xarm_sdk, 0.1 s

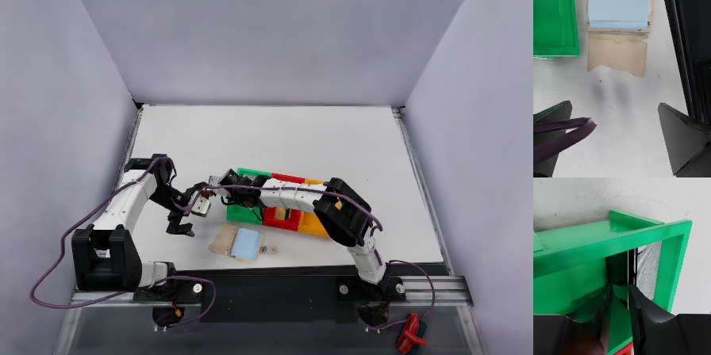R 324 66 64, 60 19 -78, 80 -17 58, 16. L 179 217 136, -15 -65 -74, -97 23 0, 90. Camera -169 17 957, 52 -1 -86, 0 -100 1
right.set_servo_cartesian([324.1, 65.6, 64.4, 143.3, -14.7, 89.0])
right.set_gripper_position(145)
left.set_servo_cartesian([178.5, 217.1, 135.7, -179.6, -41.9, -103.5])
left.set_gripper_position(838)

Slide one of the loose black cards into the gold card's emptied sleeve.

right.set_servo_cartesian([321.8, 65.5, 78.9, 144.4, -15.3, 89.1])
left.set_servo_cartesian([178.6, 217.0, 135.8, -179.6, -41.9, -103.4])
left.set_gripper_position(835)
